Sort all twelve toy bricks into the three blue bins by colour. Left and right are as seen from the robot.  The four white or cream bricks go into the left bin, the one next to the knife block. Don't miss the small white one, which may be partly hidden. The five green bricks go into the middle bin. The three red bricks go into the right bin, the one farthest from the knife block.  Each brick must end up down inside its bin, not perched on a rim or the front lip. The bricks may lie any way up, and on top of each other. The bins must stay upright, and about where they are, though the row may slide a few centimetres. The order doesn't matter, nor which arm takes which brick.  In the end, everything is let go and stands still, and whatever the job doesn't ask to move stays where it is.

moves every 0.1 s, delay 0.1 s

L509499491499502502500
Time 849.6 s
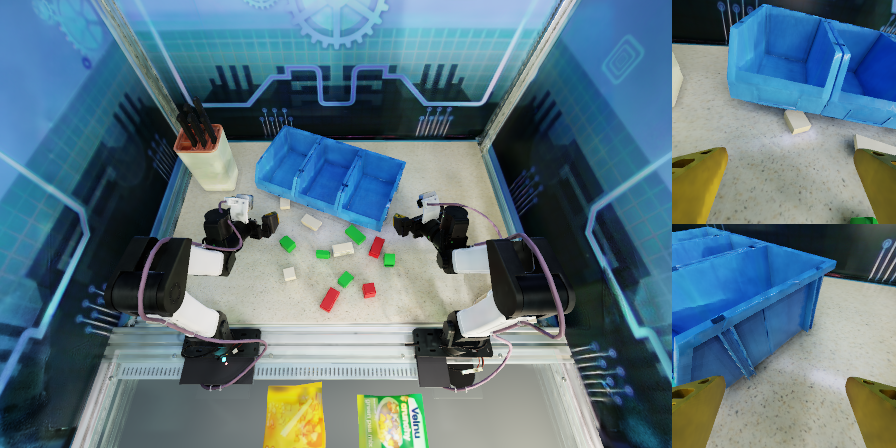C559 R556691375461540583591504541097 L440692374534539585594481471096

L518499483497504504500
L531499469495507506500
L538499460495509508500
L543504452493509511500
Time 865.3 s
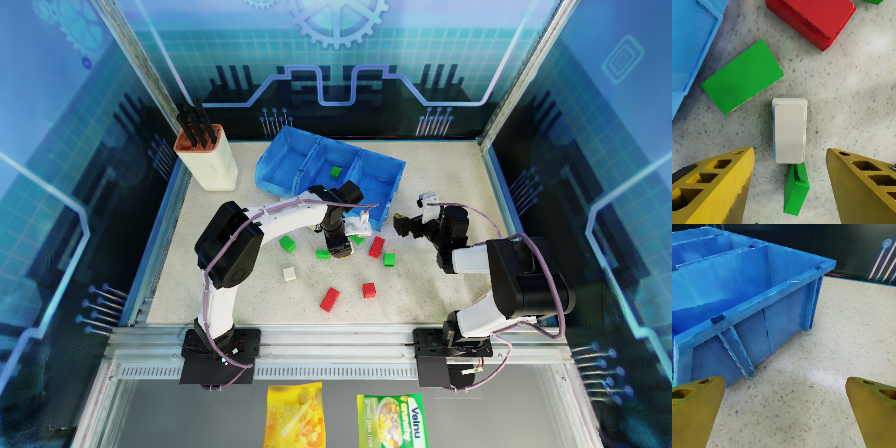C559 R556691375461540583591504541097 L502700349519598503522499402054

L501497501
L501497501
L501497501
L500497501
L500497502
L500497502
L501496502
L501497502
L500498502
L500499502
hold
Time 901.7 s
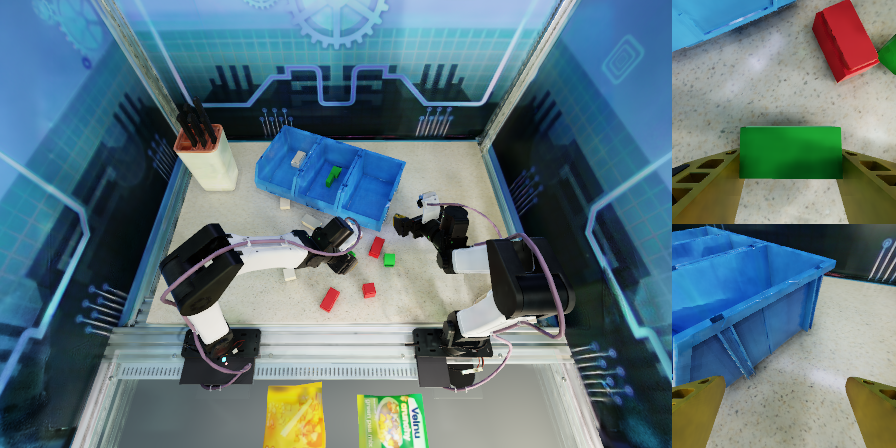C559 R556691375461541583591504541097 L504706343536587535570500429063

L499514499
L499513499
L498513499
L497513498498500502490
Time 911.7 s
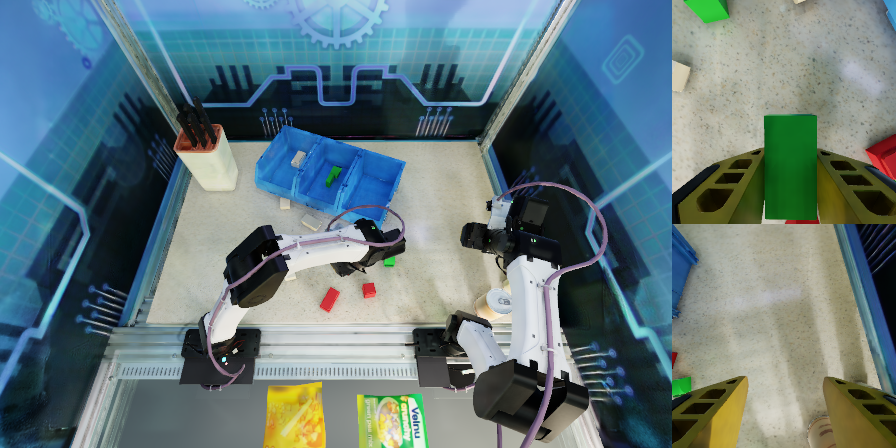C559 R593670341510583555598501481061 L503696335475592531579501561031

L499498498
L499501498
L500502499
hold
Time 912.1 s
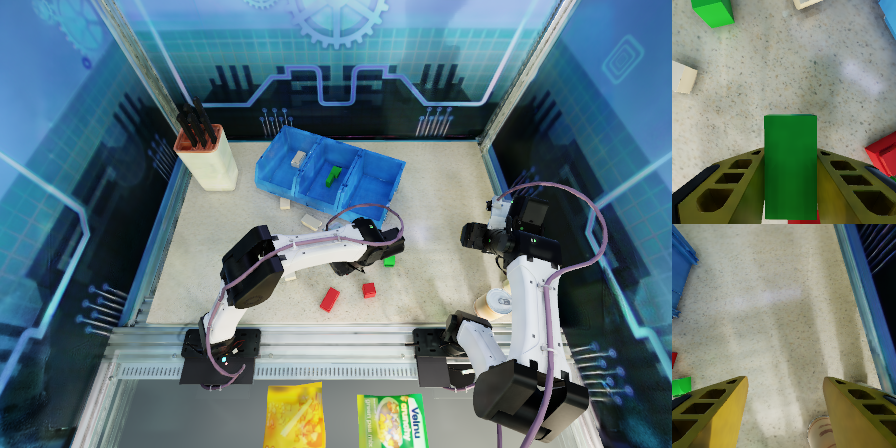C559 R593670341510583555598501481061 L502695334475592531579501561031

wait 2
L498495510500507499490
L495488520499514499490
L491480536499525498490
L489473553499532497490
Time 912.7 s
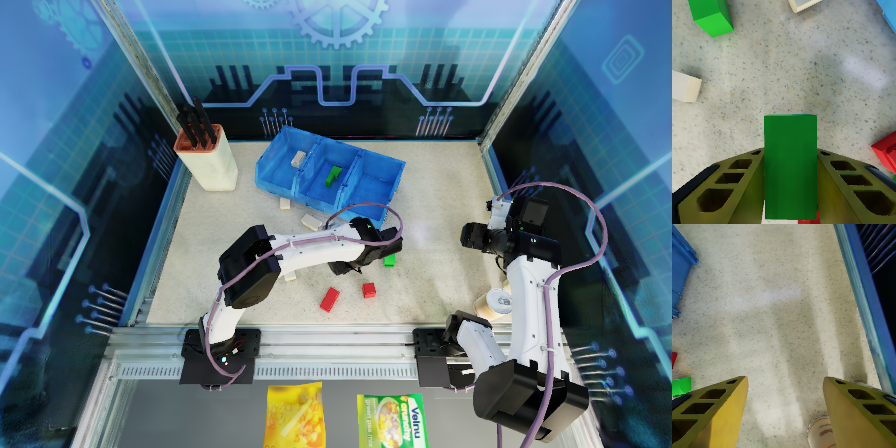C559 R593670341510583555598501481061 L500693337476592531586505551031

L487470565499538496490
L490469569499542496490
L492471569498545496490
L496469571499547495490
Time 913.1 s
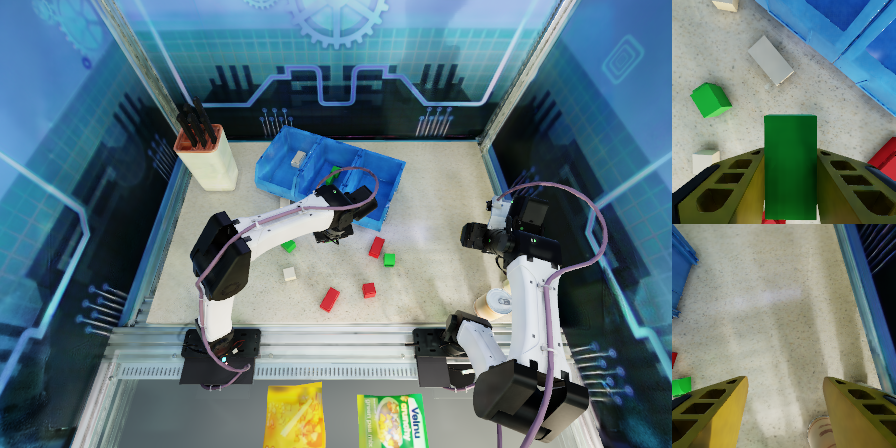C559 R593670341510583555598501481061 L491685354485593533596506526031

L501467576500548493490
L502470579501548493490
L503493578500541495490
L502518574498535498490
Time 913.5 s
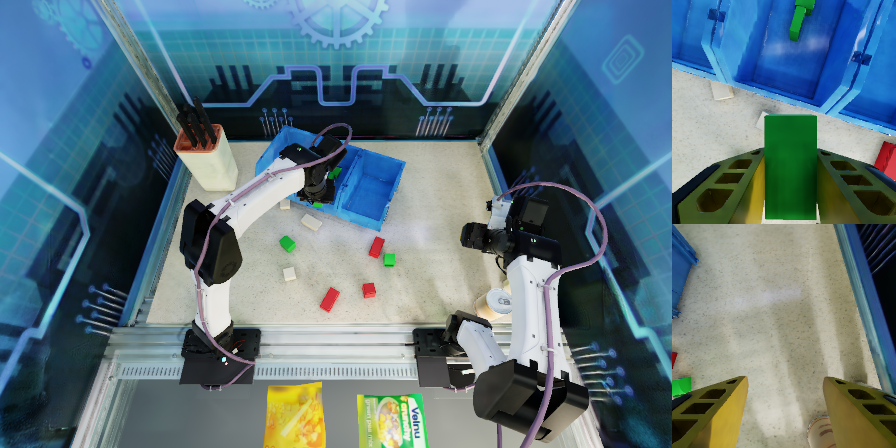C559 R593670341510583555598501481061 L485673377502593535599502487031

L506547559496525499490
L510562548497516497490
L515564536499510496490
L520559534503506493490
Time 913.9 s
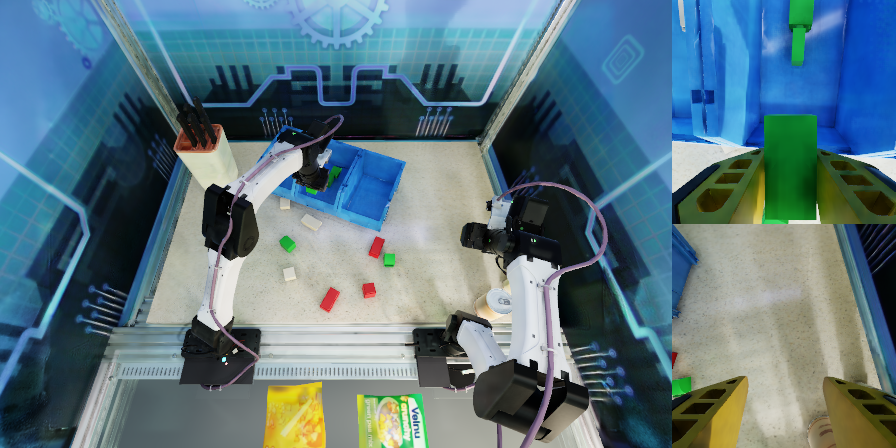C559 R593670341510583555598501481061 L482688393505596526594505465031

L519551532505504492490
L516547529505502493490
L514539527505501493490
L512533524504500493490
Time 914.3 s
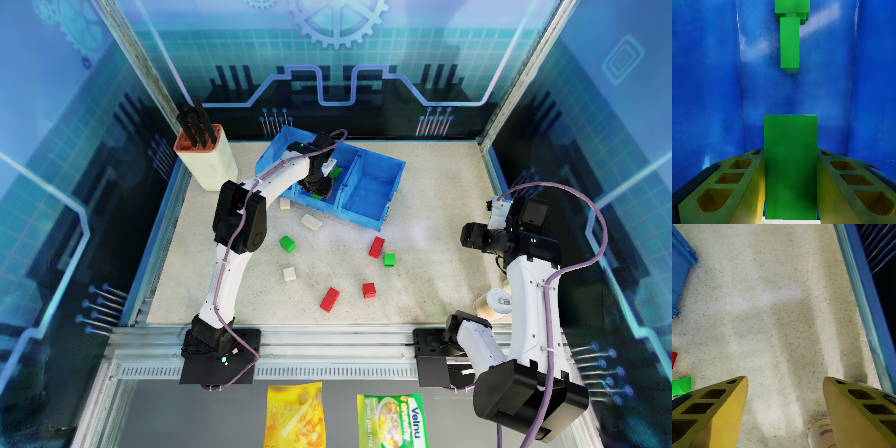C559 R593670341510583555598501481061 L484700397507596527593504462031

L510527521504500494490
L509523519503500494490
L508521517503500494490
L507520515502500495490
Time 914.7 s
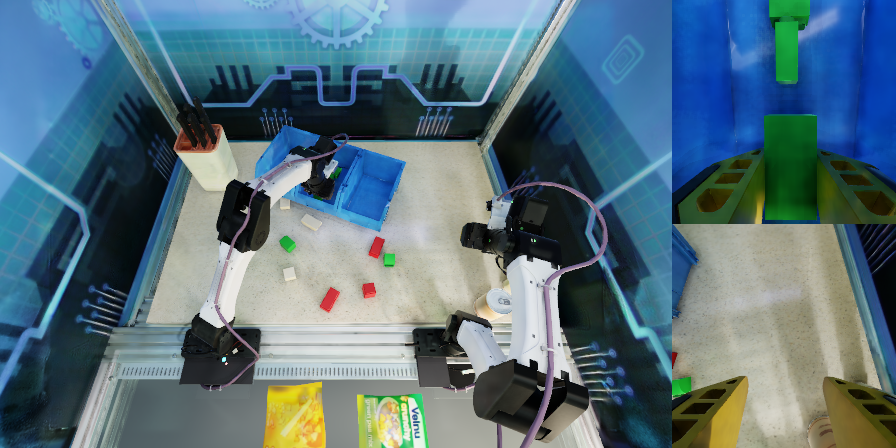C559 R593670341510583555598501481061 L485703399508596529592504462031

L506518514502500495490
L506518514502500495490
L506517514502500495490
L506517513502500495490
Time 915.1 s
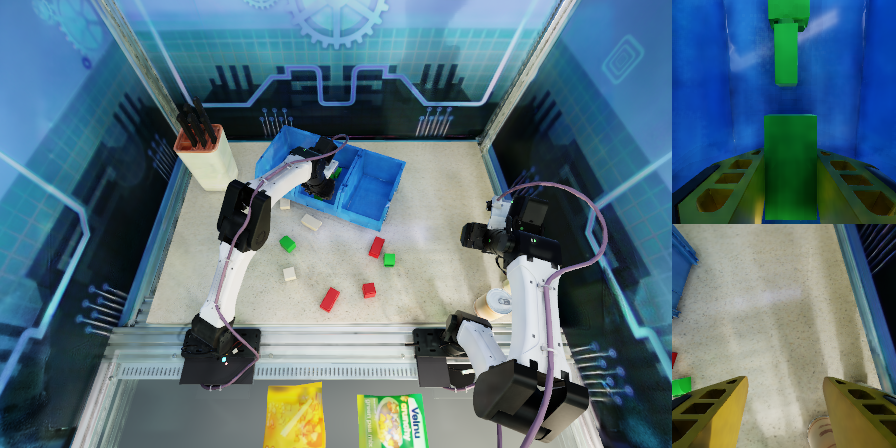C559 R593670341510583555598501481061 L486704400509595529592503462031

L505515511501500496490
L504507509502500496490
L504500507502500497490
L504496505502500498490
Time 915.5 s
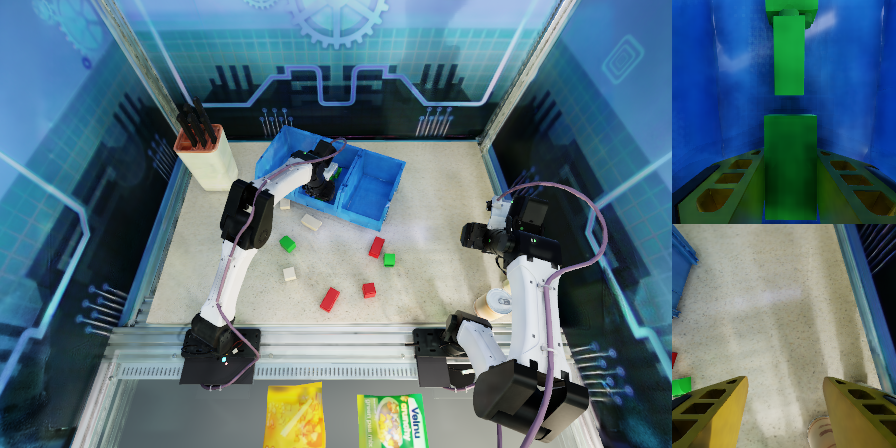C559 R593670341510583555598501481061 L486709402512595529593500462031

L502496502
L501497501
L501497501
L501497501
L501497501
L501497501
L501497501
L500498500
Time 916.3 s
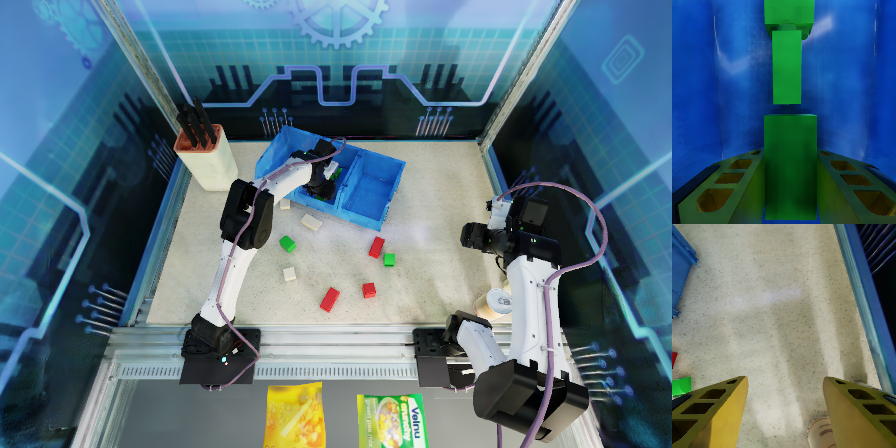C559 R593670341510583555598501481061 L487708403512595530593500462031

hold
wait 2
L500500499500500500514
L500500499500500500510
L500500499500500500508
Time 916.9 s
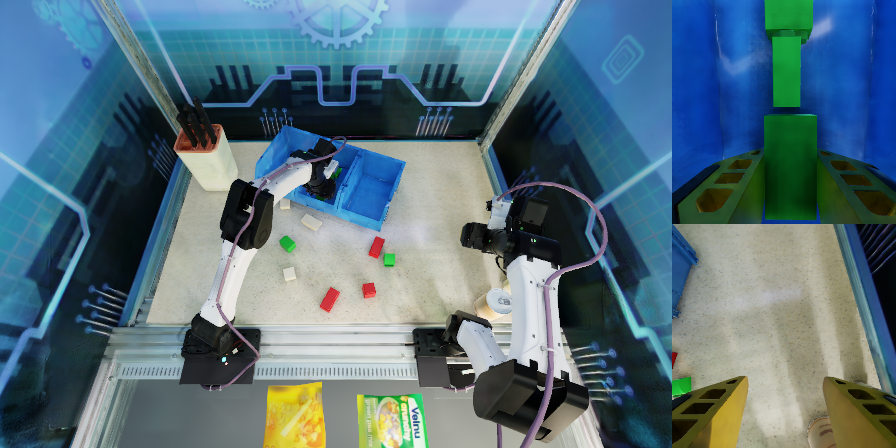C559 R593670341510583555598501481061 L487708403513594530593500462042

hold
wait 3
L499487498
L499473498
L498451494
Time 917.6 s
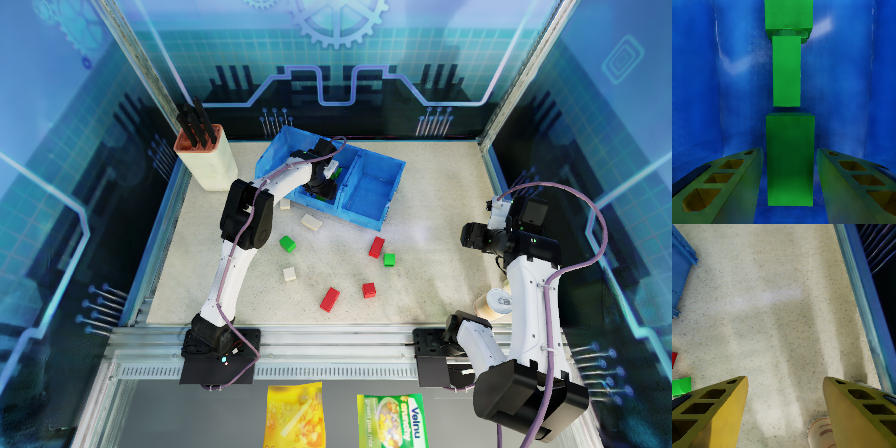C559 R593670341510583555598501481061 L487708402512595529593500462040

L498430493
L490424474504502498516
L483424456506504497516
L476453438510507495540
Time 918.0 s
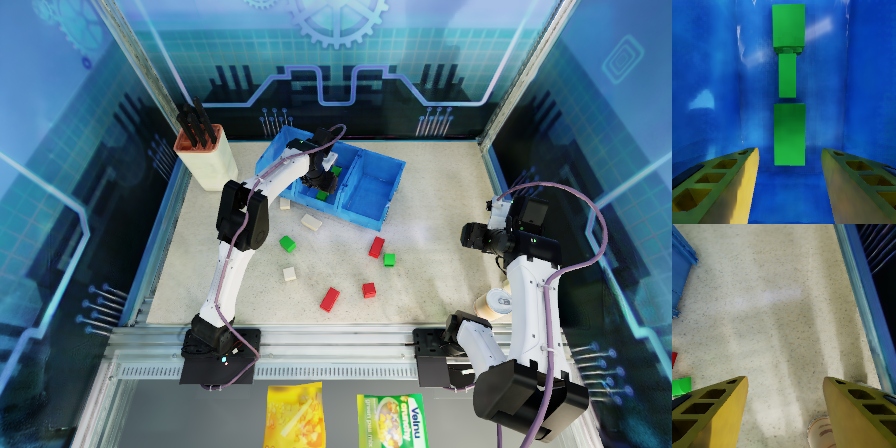C559 R593670341510583555598501481061 L484692396512595529593500462056

L477484436514510493533
L483513446516512491521
L493521463520513489505
L506514486521512488500
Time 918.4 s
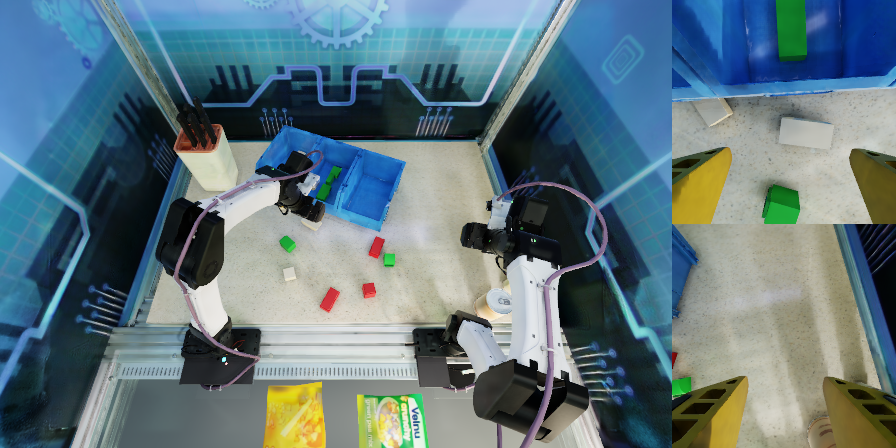C559 R593670341510583555598501481061 L472694373515594531590500456091

L511505499521510488500
L517494513519508490500
L516490515515506492500
L515486514512504493500
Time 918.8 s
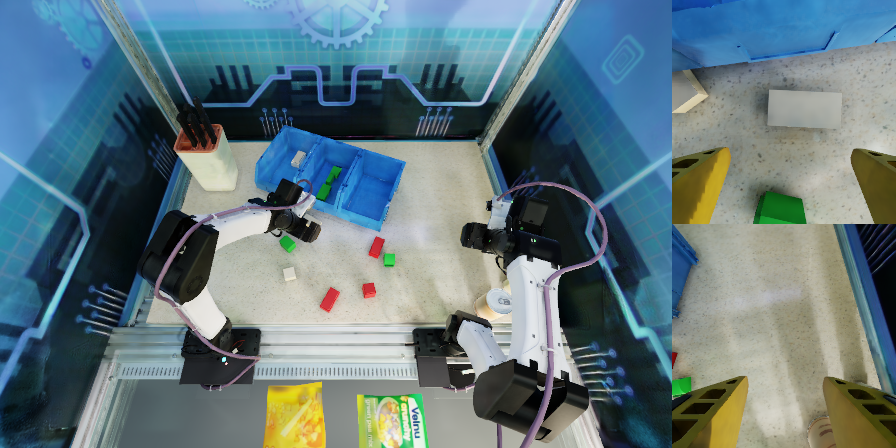C559 R593670341510583555598501481061 L471702368524588540587500450092

L512487509509503495500
L509490504506503496500
L507492502504503497500
L506493501504503498500
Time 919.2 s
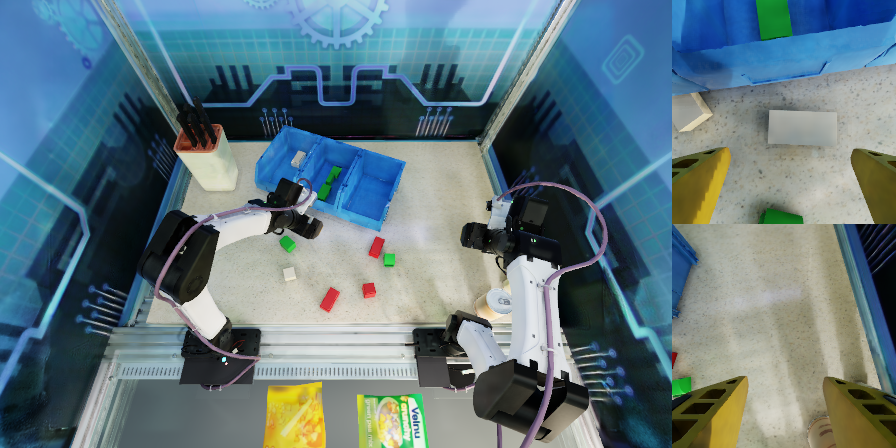C559 R593670341510583555598501481061 L473701370526586544586500450092

L506493501504503498500
L505493500503502498500
L504493500503502498500
L503493501502501499500
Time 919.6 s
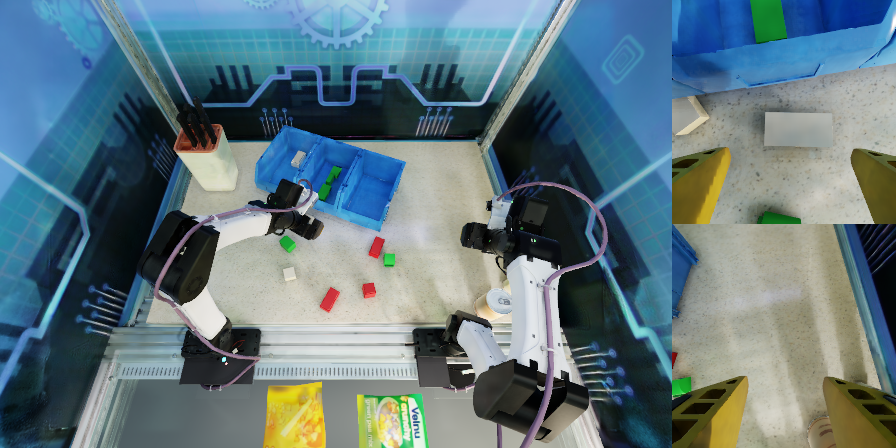C559 R593670341510583555598501481061 L474700370528585545585500448092

L501496501
hold
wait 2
L501498500500492499500
L501496500500485498500
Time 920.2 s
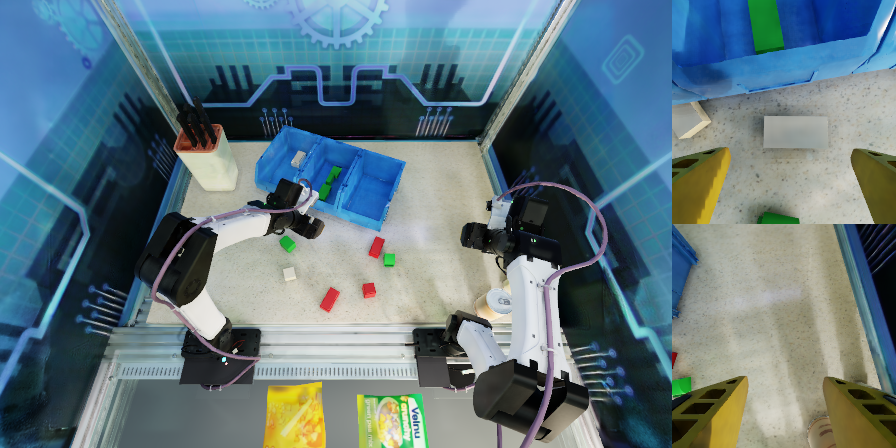C559 R593670341510583555598501481061 L475699370529584546585500447092

L503494500500472496500
L501492502500462495500
L499492503500454494500
L497490505500450494500
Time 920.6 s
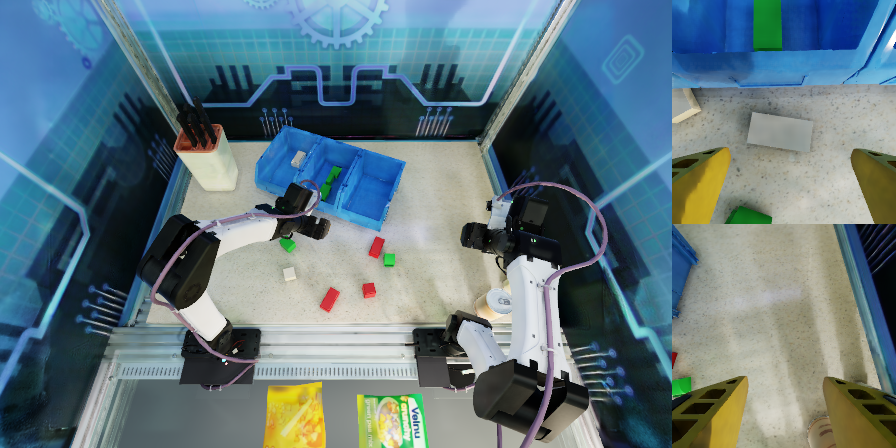C559 R593670341510583555598501481061 L479698368522583551595495468092

L496488507500448495487
L494492506499447495487
L491501502497447497474
L488508498495447498481
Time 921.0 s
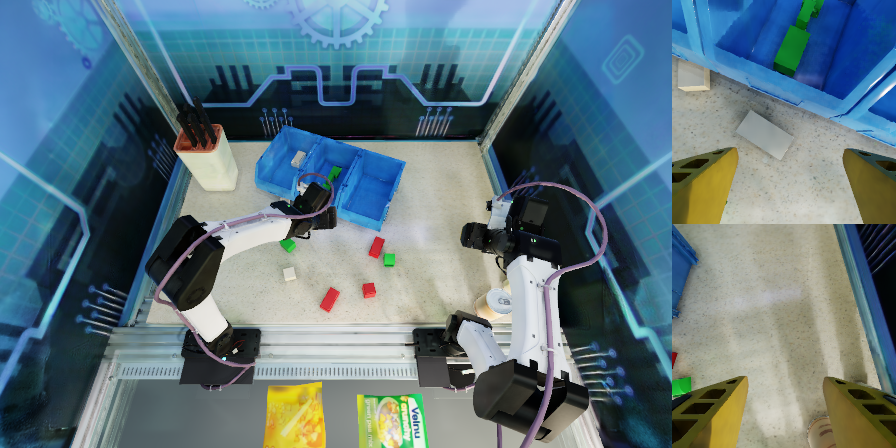C559 R593670341510583555598501481061 L484691369507581558598484510070

L486512498495447499479
L485514498496447500488
L480517497496447501494
L477519496496448502500
